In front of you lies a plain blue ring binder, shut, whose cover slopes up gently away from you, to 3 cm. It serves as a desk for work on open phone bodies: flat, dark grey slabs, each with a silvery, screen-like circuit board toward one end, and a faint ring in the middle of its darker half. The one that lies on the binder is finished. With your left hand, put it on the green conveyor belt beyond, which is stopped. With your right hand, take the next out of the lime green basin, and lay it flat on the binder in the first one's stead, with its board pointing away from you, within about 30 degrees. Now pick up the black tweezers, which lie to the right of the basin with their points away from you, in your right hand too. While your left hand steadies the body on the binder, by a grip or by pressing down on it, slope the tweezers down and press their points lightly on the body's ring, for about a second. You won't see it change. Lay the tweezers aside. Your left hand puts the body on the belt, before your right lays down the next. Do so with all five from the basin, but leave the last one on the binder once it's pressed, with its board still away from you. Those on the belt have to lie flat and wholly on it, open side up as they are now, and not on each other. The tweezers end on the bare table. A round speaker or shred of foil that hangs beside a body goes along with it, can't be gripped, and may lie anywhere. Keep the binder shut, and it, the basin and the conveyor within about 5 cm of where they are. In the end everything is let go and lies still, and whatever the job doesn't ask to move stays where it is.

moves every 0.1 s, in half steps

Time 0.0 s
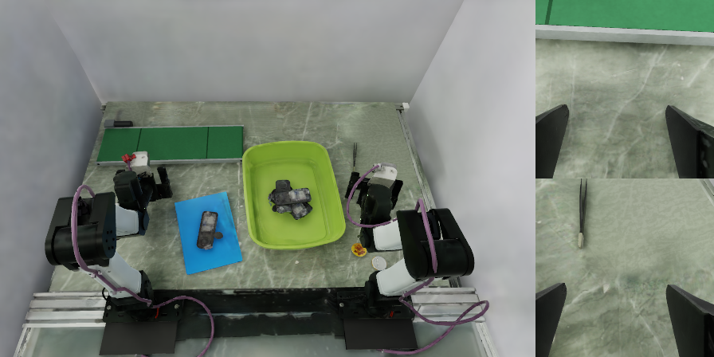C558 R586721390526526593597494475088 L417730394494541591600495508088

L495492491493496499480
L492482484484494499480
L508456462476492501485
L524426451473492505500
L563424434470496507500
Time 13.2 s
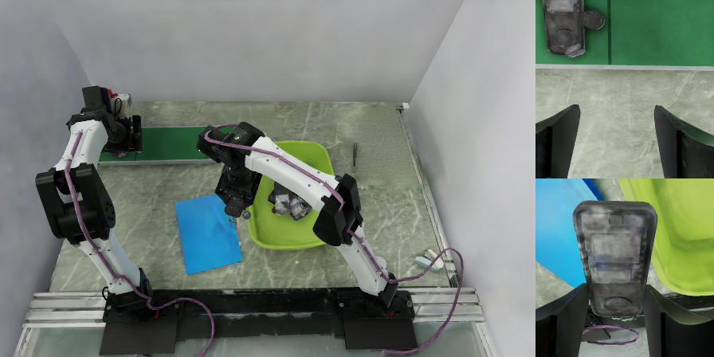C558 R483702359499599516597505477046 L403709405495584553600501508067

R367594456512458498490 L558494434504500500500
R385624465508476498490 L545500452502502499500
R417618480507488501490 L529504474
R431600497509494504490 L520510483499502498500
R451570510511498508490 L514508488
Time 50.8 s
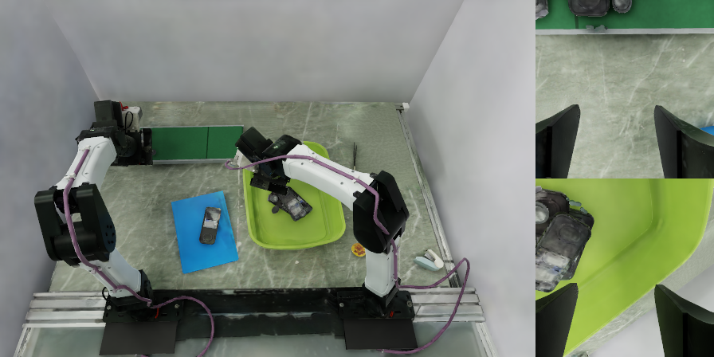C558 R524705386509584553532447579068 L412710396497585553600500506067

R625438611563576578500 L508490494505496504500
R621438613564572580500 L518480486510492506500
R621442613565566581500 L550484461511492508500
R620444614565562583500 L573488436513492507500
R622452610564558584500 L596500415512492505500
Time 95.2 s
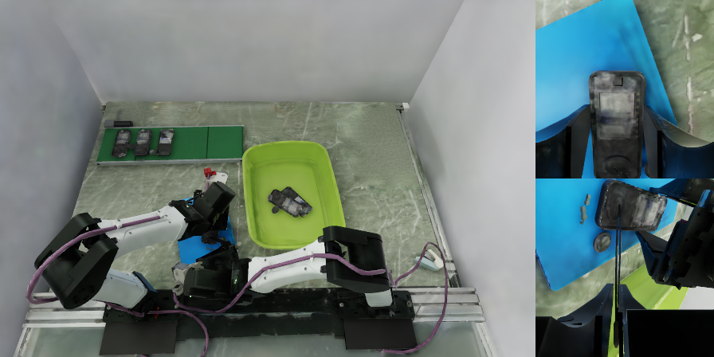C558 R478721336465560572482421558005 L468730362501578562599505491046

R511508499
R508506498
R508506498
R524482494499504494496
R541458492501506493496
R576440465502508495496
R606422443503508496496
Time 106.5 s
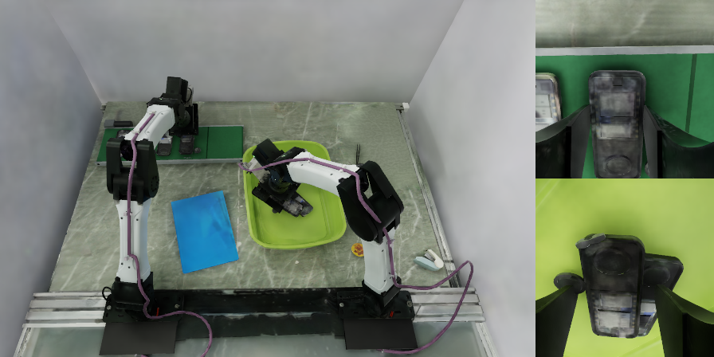C558 R519732378491597523556486582068 L439729439497584554600500505046

R497494499 L499506498
L499506498
L499506498
L501506497
L501506497
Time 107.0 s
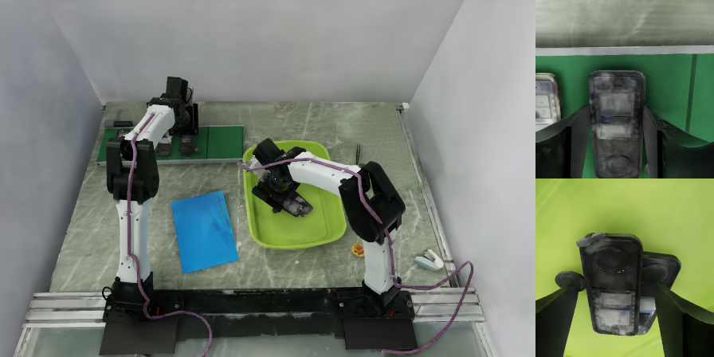C558 R519731378490596524557485581068 L439729439497584554600500505046

L501506497
L499504498
hold
hold
hold
R499502498499500498463 L499500498498500501516
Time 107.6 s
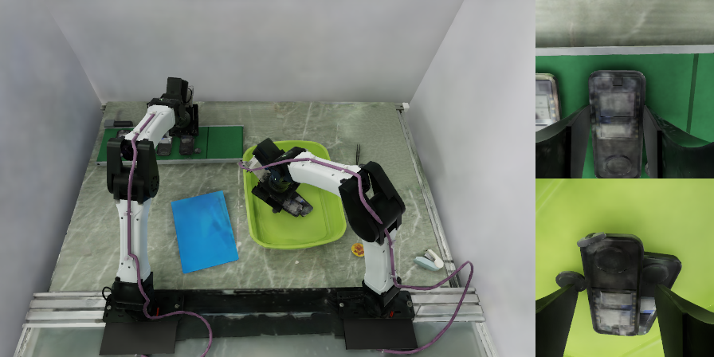C558 R518731378490597524557486581063 L439729439497585553600500505046

R500502500499500498463 L499500498498500501516
R500502500499500498472 L499500498498500501515
R503502501499500498485
R503502501499500498484
R503502501499500498485 L500494500
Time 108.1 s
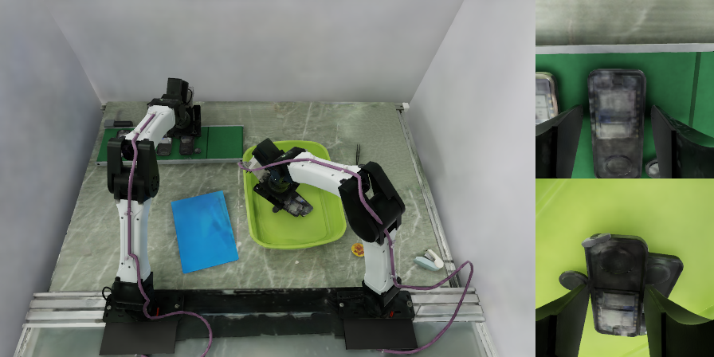C558 R518731378490597524556486581047 L438730438497585552600500505061

L499494503
R504470500501494497490 L499468498
R505440497501486497490 L498440496500500500500
R513390503507460496490 L500406491504500498500
R515344512518434500490 L502380486508502498500
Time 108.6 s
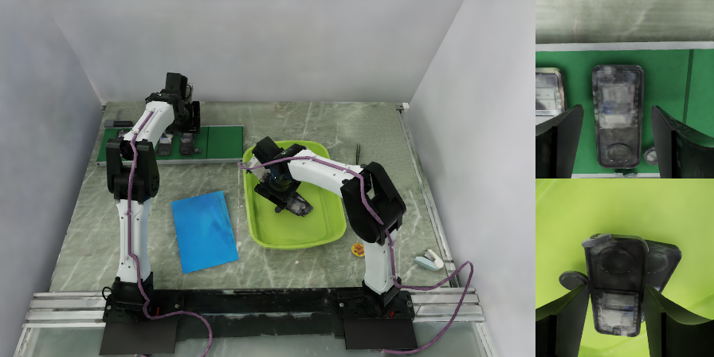C558 R520726377491597522550485586047 L438725438497586551600500505061

R502324508526404498490 L490384449512504498506
R487326500528382492490 L478382414517506498506
R442376471519366484490 L461394372517506498505
R404428441510354475490 L447410358519504497500
R372472413501348472490 L443436367516502496500
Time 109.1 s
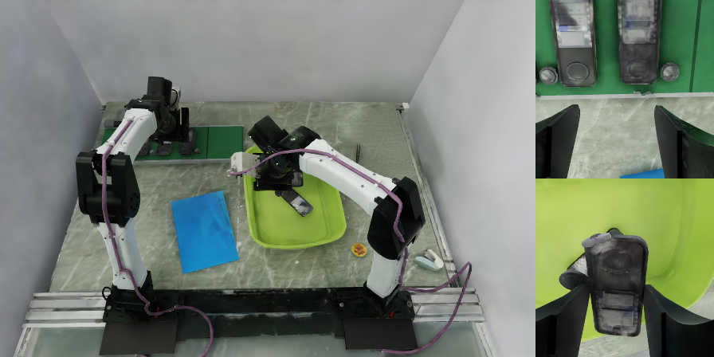C558 R511699374476594526484470594047 L432712415497586551600501504067

R360500403497346472490 L448464374512502496500
R363512409496348475490 L463484407508502498500
R365508412497350481490 L477498429505502497500
R367520413494360485490 L487500462504502500500
R370536410490370485490 L493504479
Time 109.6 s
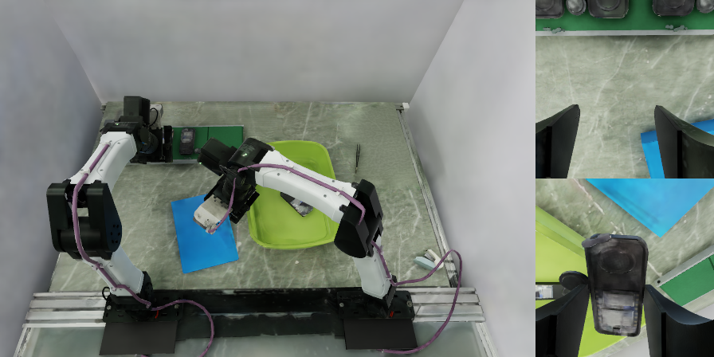C558 R483699358475597504414476546047 L425710398496586550600501506067

R390582417481398476490 L495500491
R411622429476422467490 L497496495506500499500
R443642451478450466490 L497490499508500498500
R467642470483468471490 L498488501510500497500
R494610483487482480490 L498488501510500497500
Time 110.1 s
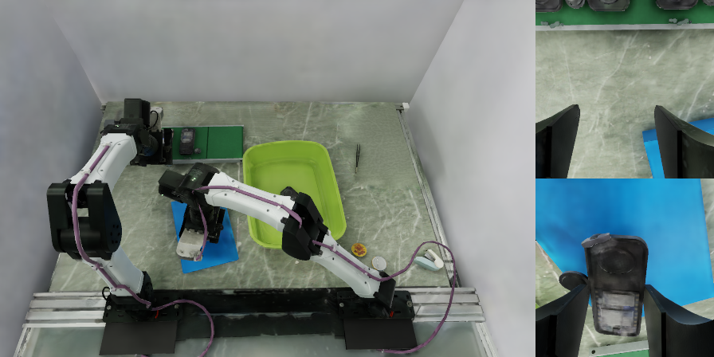C558 R465722350492599488401493510047 L425711397496587550600502506067

R502578490492492488490 L498488501510500497500
R503546492495494496490 L501488502508500498500
R501538493495496498490 L502490504506502499500
R499524494 L504496503
R497512495
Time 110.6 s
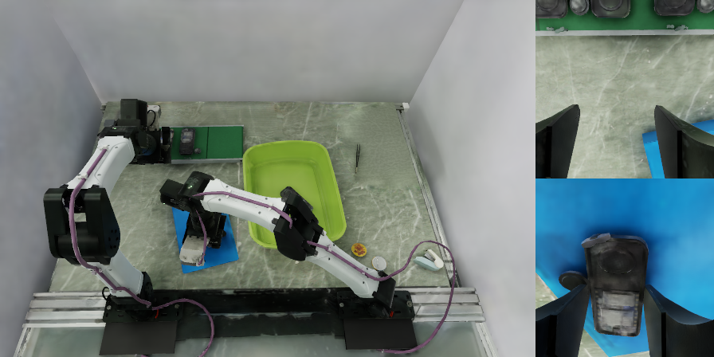C558 R466730349497599486400498509047 L424709397496584553600501506067

R497510495 L502504499
R497510495
R499510494
R499510494
R497506495496496500522
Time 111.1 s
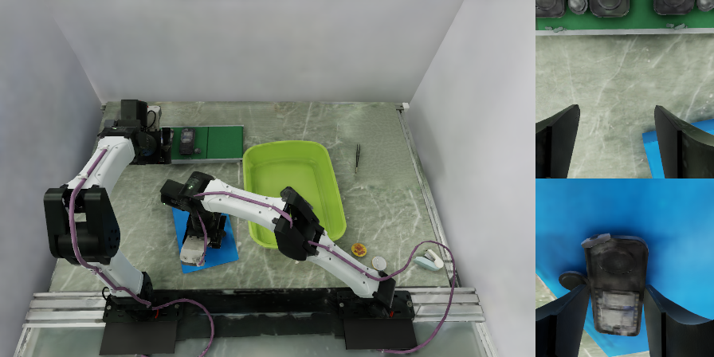C558 R466730349496599486400498509047 L424710397497585553600501505067

R497504495496496500522
R497504495496496497520
R498504496
R508472498501504497500
R524444499503508494500
